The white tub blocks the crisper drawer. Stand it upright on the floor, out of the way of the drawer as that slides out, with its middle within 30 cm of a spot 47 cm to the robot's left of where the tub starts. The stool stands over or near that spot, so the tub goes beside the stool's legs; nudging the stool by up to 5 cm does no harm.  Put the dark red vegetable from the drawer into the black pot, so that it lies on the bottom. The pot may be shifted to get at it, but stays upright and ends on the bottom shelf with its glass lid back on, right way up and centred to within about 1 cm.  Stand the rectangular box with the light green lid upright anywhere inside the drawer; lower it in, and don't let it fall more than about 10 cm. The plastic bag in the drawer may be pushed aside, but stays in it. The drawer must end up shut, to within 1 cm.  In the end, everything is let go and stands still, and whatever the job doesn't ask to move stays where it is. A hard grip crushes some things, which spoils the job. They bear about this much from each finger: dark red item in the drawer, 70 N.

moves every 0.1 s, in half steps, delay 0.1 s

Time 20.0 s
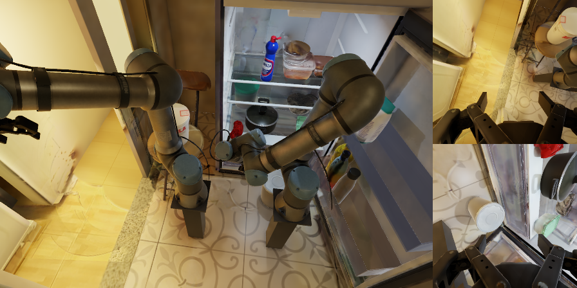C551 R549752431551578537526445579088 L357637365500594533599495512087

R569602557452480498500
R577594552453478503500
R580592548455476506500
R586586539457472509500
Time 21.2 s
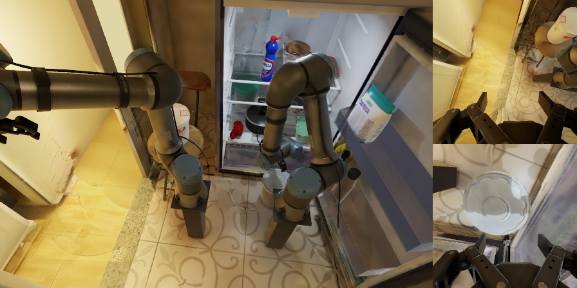C551 R597798450522597497476508597088 L357637365500594533599495512087

R601568498492472526500
R579552495498480520500
R556538497499486514500
R525518499501494506500
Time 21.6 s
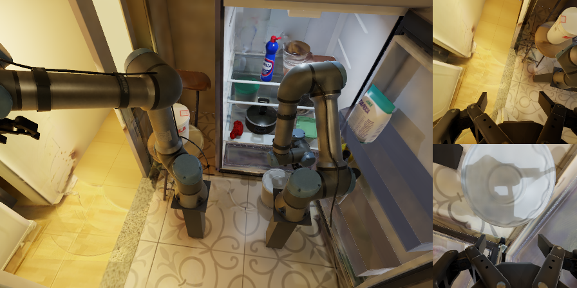C551 R613809449510599497461507592088 L357637365500594533599495512087

R511508498
hold
hold
hold
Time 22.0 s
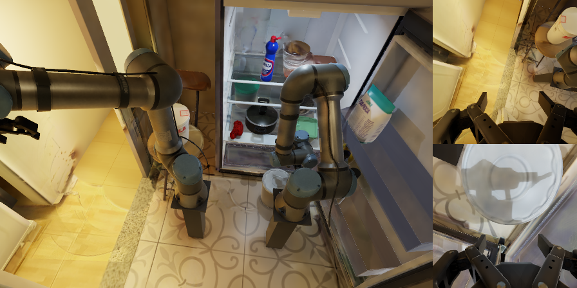C551 R614809449509600497460506592088 L357637365500594533599495512087

hold
R502528499
R502554499
R502584499
R503594498
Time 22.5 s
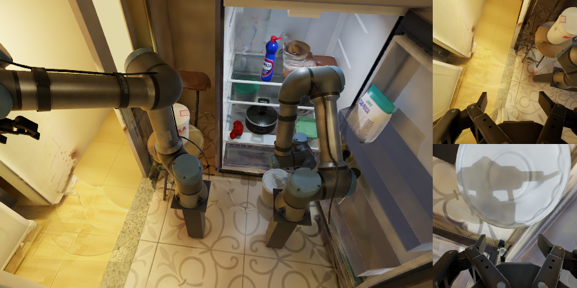C551 R614818449509600497460506592088 L357637365500594533599495512087

R498574497
R494546494
R474516492499498498500
R459508490498496497500
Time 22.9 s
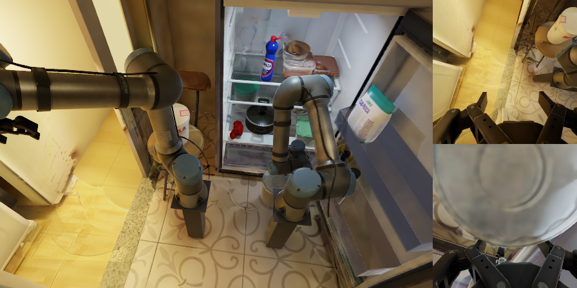C551 R613828448509600497460506591088 L357637365500594533599495512087

R426500481494494494500
R407500474492492491500
R371500463489486493500
R351500456487480498500
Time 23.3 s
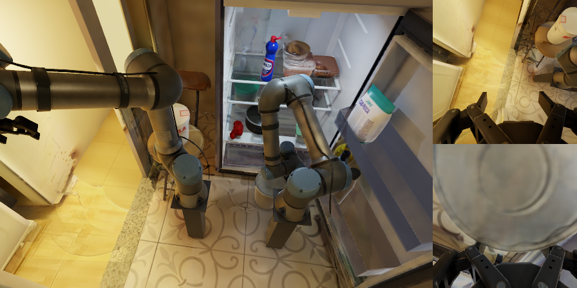C551 R597828444514599493456512589088 L357637365500594533599495512087

R332500449484472505500
R333500446486466508500
R335500438491458508500
R340498430492454507500
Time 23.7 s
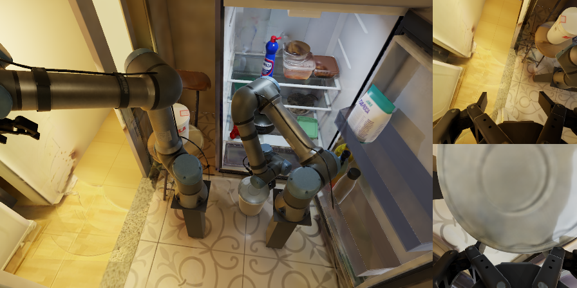C551 R566828434512598488438517576088 L357637365500594533599495512087

R350500412497450502500
R357500404500452500500
R373500387507458496500
R386498379509468492500
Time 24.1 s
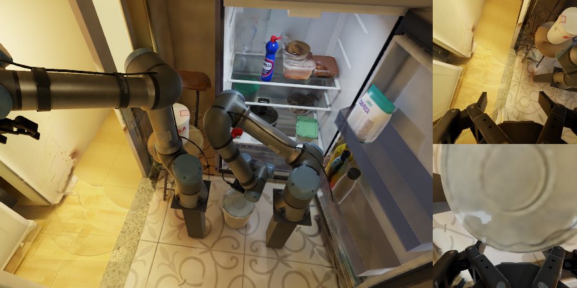C551 R539828417515598492418517554088 L357637365500594533599495512087

R410498360515486491500
R423500348516498493500
R440500340518518499500
R449502340517530501500
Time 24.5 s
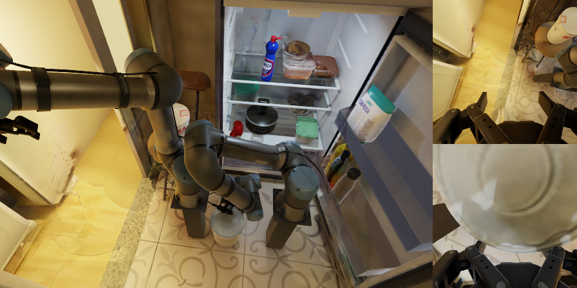C551 R524828390521598502417516553088 L357637365500594533599495512087

R450500349517546509500
R447500357514554512500
R432500366511566519500
R420500369506574522500
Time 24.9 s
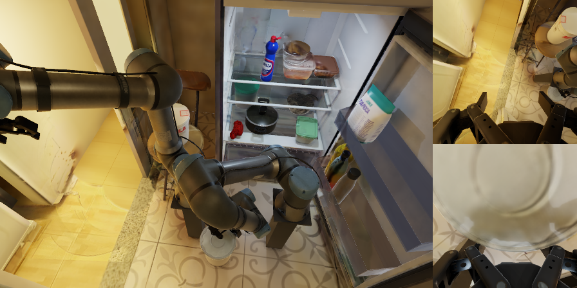C551 R515828363515599506438505578088 L357637365500594533599495512087

R395500374504584523500
R380498380503590521500
R355498398505594520500
R347498414507594516500
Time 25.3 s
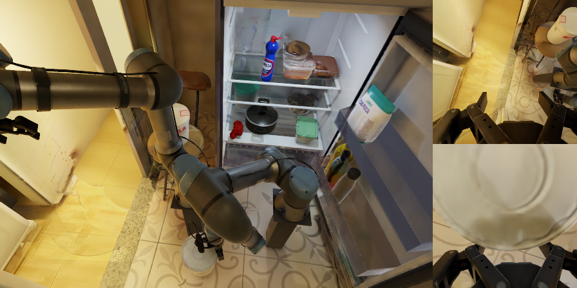C551 R494828342504600504490496599088 L357637365500594533599495512087

R333498441508596514500
R328498461508596509500
R325498492506598506500
R326498508505598504500
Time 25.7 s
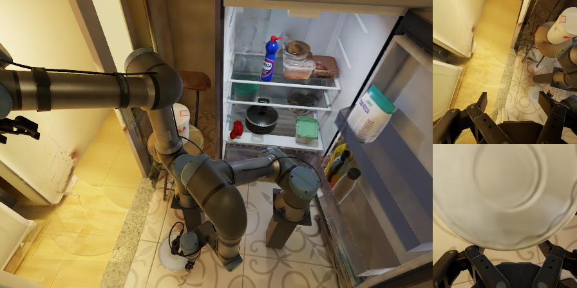C551 R463828333501600508549492587088 L357637365500594533599495512087

R338498536507598500500
R348500549511598498500
R366500568513600495500
R377500575516600493500
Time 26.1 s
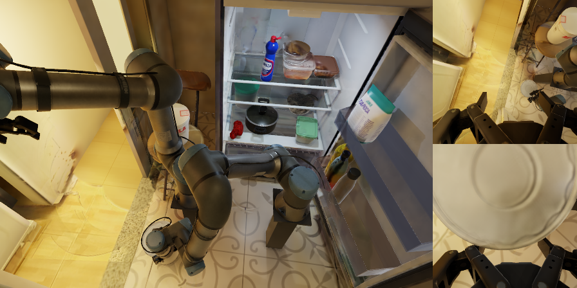C551 R435828341508599511591488540088 L357637365500594533599495512087

R401500592516594493500
R417500598516590493500
R448502612512578493500
R465500616509568495500
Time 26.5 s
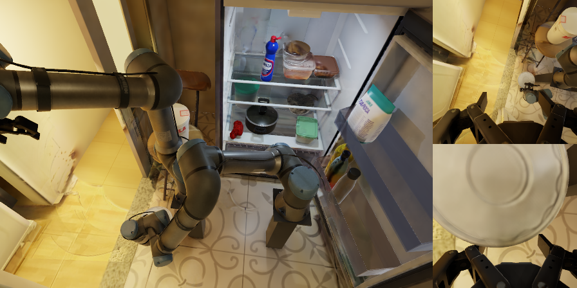C551 R419828358520597513597482482088 L357637365500594533599495512087

R499500624505548497500
R517500623507536496500
R529500597506522494500
R525496569507514496500
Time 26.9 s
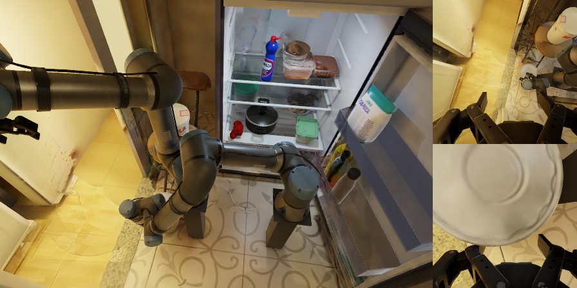C551 R420828379526596511588481457088 L357637365500594533599495512087

R514496531503506498500
R505496516
R497496502
hold
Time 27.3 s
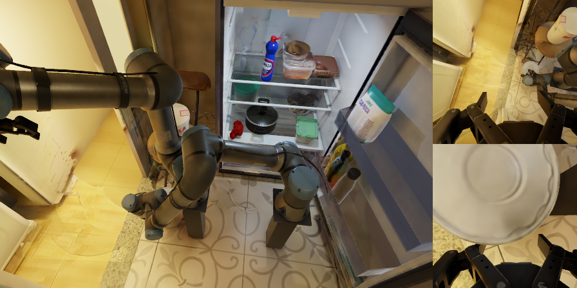C551 R422828383528595512587480455088 L357637365500594533599495512087

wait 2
R500484477504502500500
R501472455509502499500
R510460427517504497460
R519460419519506496460
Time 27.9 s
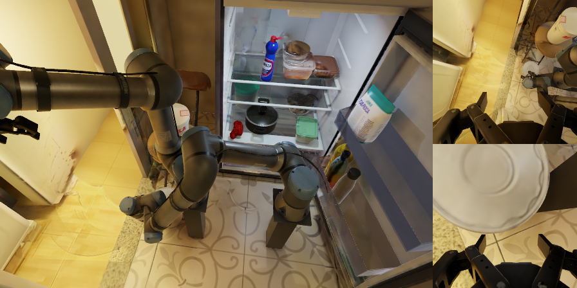C551 R422824377528595516586482453087 L357637365500594533599495512087

R540470430525510495460
R556484450526510496465
R593498461534514498481
R621504456540518502487
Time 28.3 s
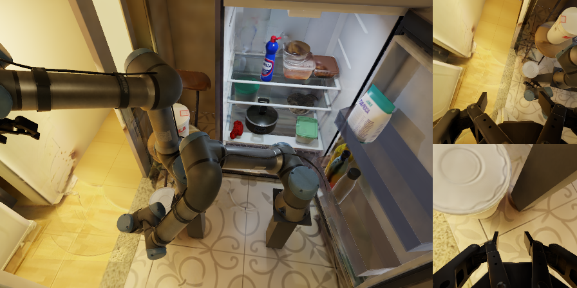C551 R432820366532590530582489444034 L357637365500594533599495512087

R645510463544520504500
R652516470544520507500
R658516483541520510500
R656516489540518513500
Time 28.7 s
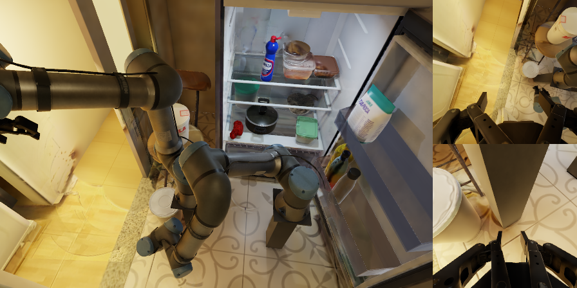C551 R460823360534580549574509433034 L357637365500594533599495512087

R654512509539518514500
R650510522539516514500
R638502553537516515500
R629500572535514516500
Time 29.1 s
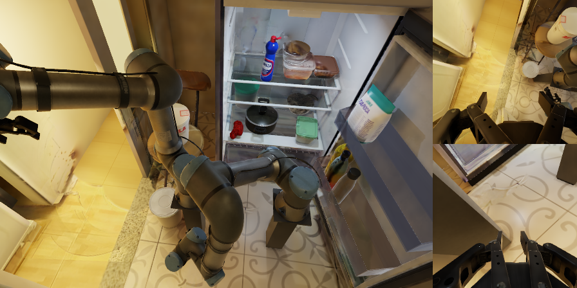C551 R487824364534569564565532431034 L357637365500594533599495512087

R615494604536514518500
R606490616536512518500
R596480629536512518500
R590476632535512519500
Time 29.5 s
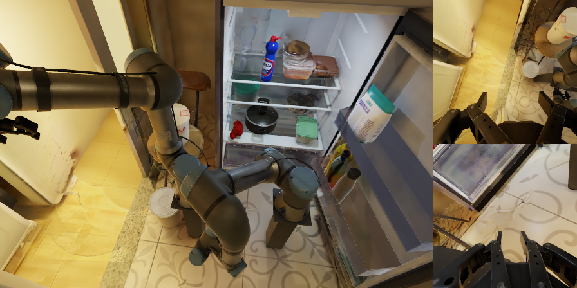C551 R507822384532557576554555436034 L357637365500594533599495512087

R583468637534514517500
R578464640532516518500
R572458641530522519500
R569454643530524519500
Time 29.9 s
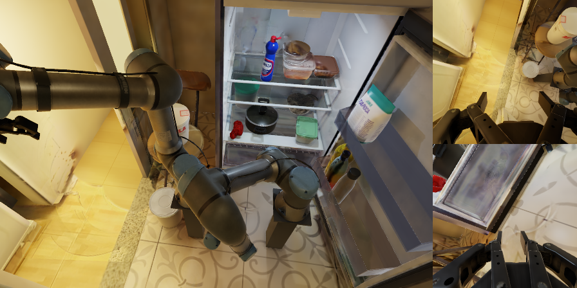C551 R521816409534545583540573444034 L357637365500594533599495512087

R565448641530526519500
R565444641530526519500
R567442637529528522500
R568440634530528524500
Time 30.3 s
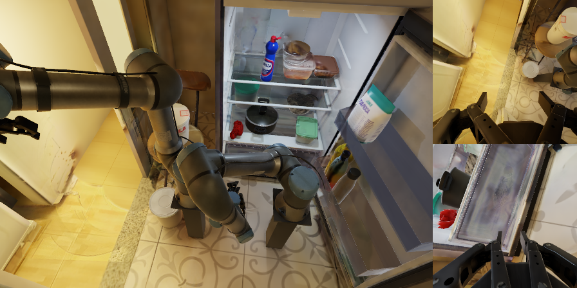C551 R533806435543534583520587454034 L357637365500594533599495512087

R571440632531526526500
R573440631531524526500
R574444624530522524500
R571448616530520524500
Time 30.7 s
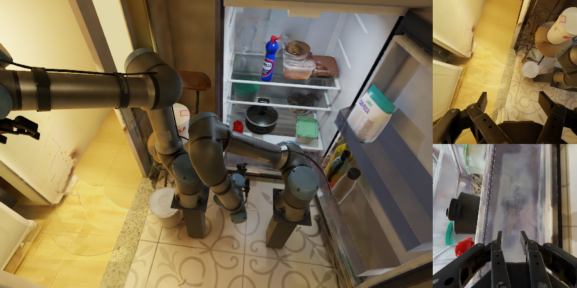C551 R546795459552525582499596471034 L357637365500594533599495512087

R556462586523516519500
R540474560517512513500
R517488525508506505500
R506494510
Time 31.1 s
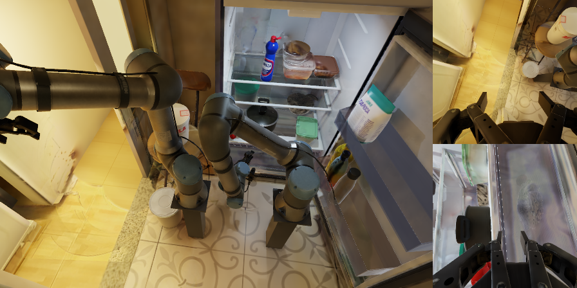C551 R554790472557521580488598483034 L357637365500594533599495512087

hold
hold
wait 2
R511506514500498500492
R522512529500498500492
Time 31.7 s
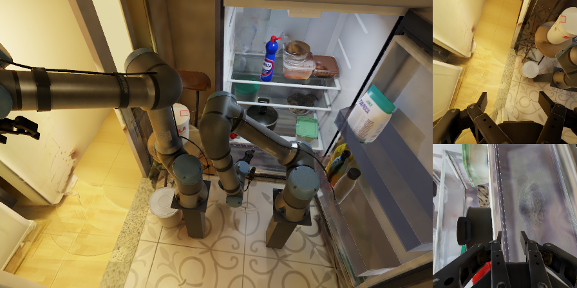C551 R554790472556521580488598483033 L357637365500594533599495512087

R532516539500500500493
R529514536
R525512530
R520508525
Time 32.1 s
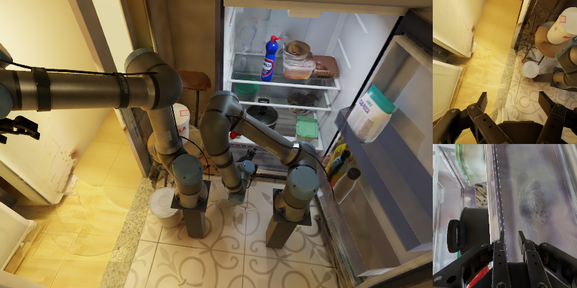C551 R559792479556521580488598483026 L357637365500594533599495512087

R514504515
R507502508
hold
hold
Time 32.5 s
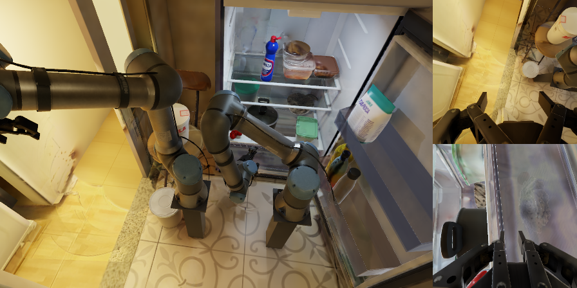C551 R560793481556521580488598483026 L357637365500594533599495512087

R502502499499500498494
R502502499499500498494
R500502500500500500474
R500502500500500500480
R500500500500500500481
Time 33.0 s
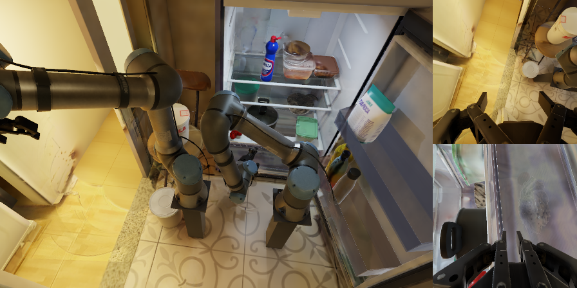C551 R561793480556521580488598483012 L357637365500594533599495512087

R499496494500500500489
R500498500500500500489
R500498496500500500489
hold
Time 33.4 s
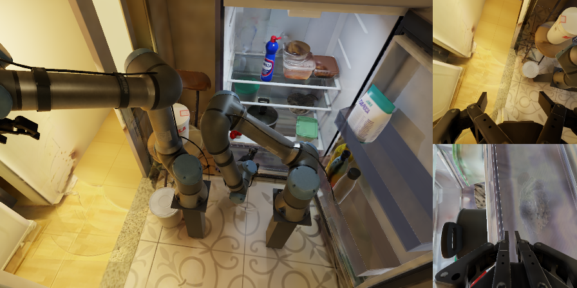C551 R561793480557521580488598483012 L357637365500594533599495512087

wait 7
R500498496
R499496491
R498498485
R498498485
R497498476
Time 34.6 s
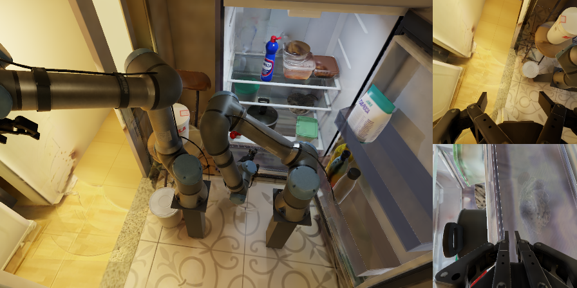C551 R560793478556521580488598483012 L357637365500594533599495512087

R496496470
R495498461
R493498457
R492498447
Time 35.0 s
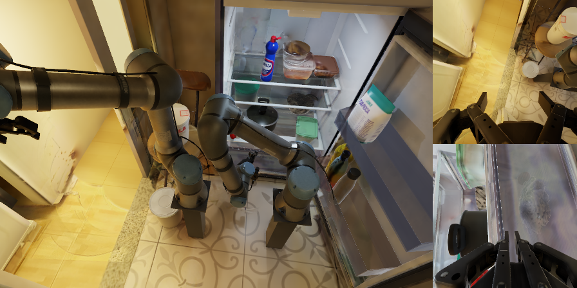C551 R559793471556521580488598483012 L357637365500594533599495512087

R492498440
R491498433
R491498431
R490498429
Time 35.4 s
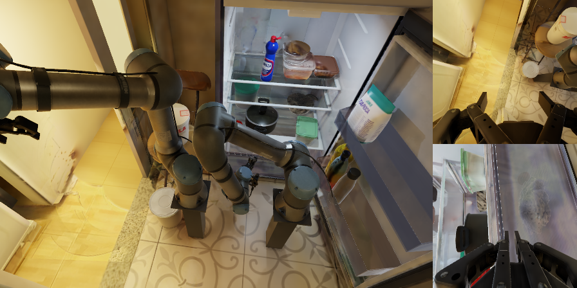C551 R558792460556521580488598483012 L357637365500594533599495512087

R491498431
R491498431
R491498431
R491498431
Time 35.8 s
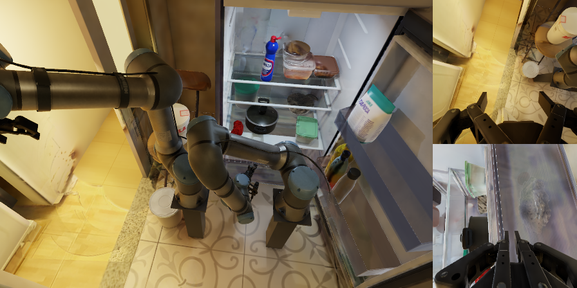C551 R556792447556521580488598483012 L357637365500594533599495512087

R491500431
R491498431
R491498431
R492498435
